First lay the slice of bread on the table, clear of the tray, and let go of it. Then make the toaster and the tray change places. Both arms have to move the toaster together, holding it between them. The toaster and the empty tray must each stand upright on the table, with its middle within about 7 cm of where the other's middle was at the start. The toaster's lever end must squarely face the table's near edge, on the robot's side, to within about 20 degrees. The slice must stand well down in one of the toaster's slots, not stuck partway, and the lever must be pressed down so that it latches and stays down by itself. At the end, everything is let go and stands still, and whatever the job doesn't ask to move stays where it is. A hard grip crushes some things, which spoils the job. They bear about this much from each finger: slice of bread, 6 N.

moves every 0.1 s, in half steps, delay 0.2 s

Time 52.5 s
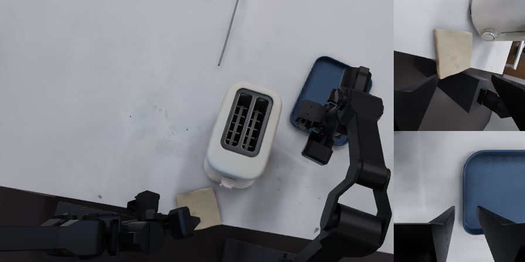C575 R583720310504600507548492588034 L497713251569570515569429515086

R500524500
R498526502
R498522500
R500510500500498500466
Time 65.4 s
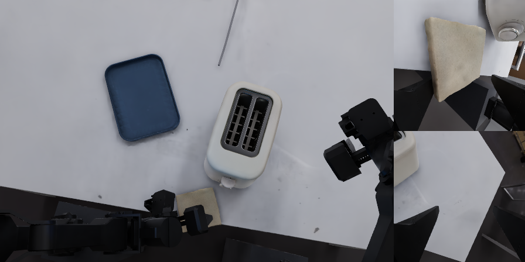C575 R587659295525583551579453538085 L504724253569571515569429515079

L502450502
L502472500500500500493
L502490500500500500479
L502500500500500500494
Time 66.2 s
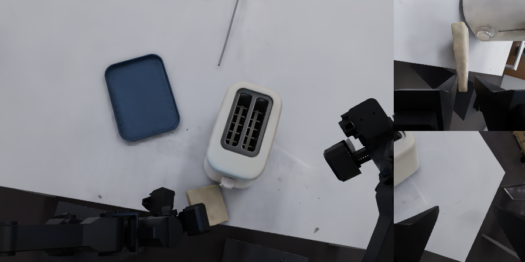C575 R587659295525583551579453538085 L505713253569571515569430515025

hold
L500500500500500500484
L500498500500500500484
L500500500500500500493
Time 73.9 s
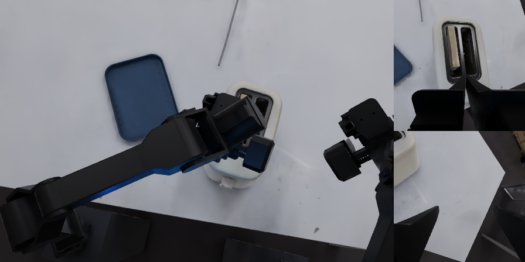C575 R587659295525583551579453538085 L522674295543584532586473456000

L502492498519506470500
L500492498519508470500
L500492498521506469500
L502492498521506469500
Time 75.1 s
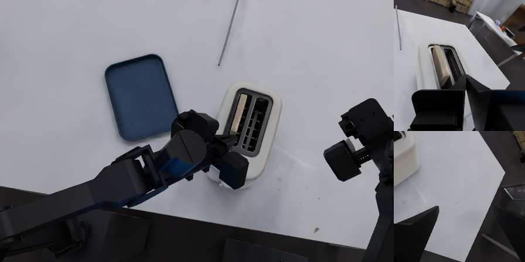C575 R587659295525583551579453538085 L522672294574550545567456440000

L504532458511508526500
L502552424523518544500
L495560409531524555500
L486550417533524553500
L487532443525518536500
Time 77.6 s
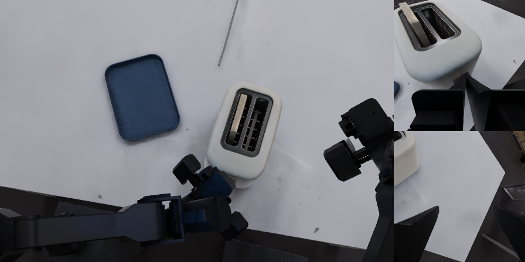C575 R587659295525583551579453538085 L520694274558567546562501422000

L498520500
L498526500
L500534500
L500522500
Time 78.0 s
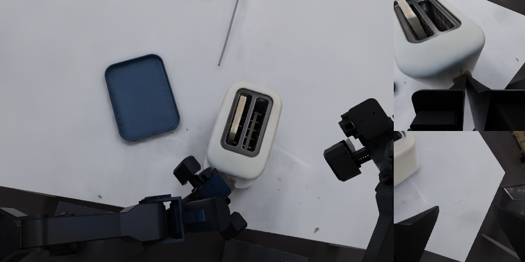C575 R587659295525583551579453538085 L520699274558567546562500422000

L498520500
L498528500
L498534500
L496528501
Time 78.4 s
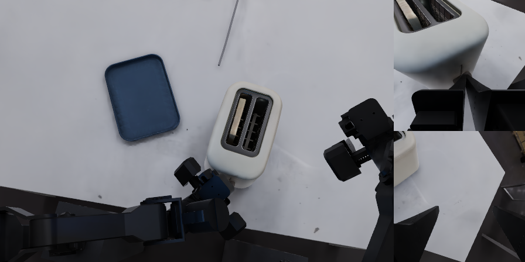C575 R587659295525583551579453538085 L521702274559566547562500422000

L496520501
L500510500
L500508500
hold
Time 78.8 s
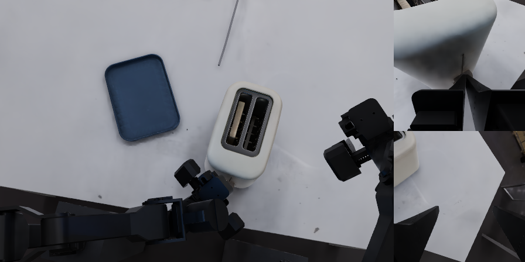C575 R587659295525583551579453538085 L520707274558567546562501422000

L477464498498498500540
L458424496496500499540
L434416497492500500540
L418426500489500498540
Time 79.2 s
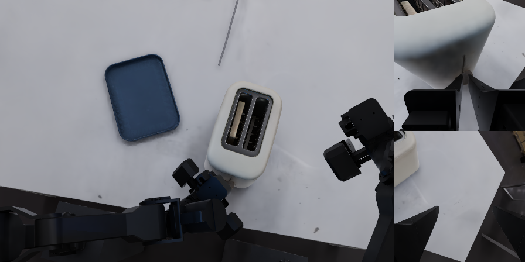C575 R587659295525583551579453538085 L518703274558567546563500422019

L411432501489498498538
L409432504489496498528
L409430502489494498506
L411428501489494496500
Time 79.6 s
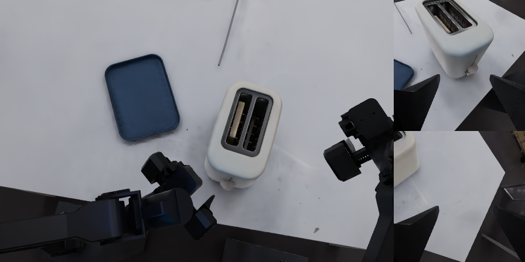C575 R587659295525583551579453538085 L502688274558570542564493423084

L447458500493496497500
L482486500
hold
hold
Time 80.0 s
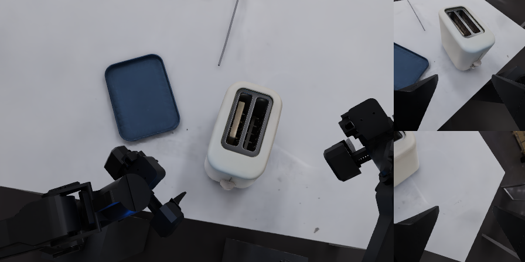C575 R587659295525583551579453538085 L489677274558571539566487426086

hold
hold
hold
hold
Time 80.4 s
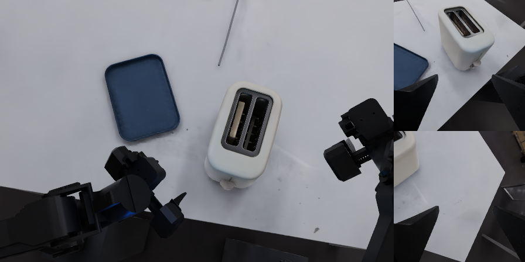C575 R587659295525583551579453538085 L489677274558571540566487426086

hold
hold
hold
hold
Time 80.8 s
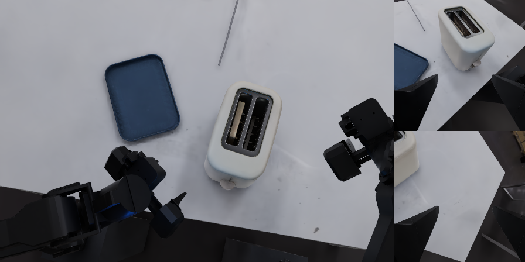C575 R587659295525583551579453538085 L489677274558571540566488426086

hold
hold
hold
hold
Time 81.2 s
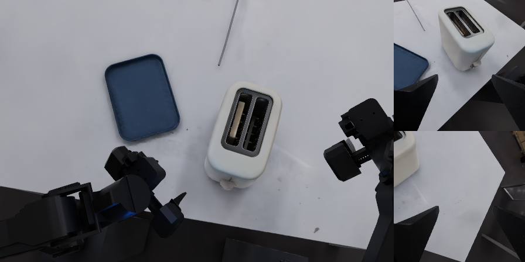C575 R587659295525583551579453538085 L489677274558571540566488426086

done
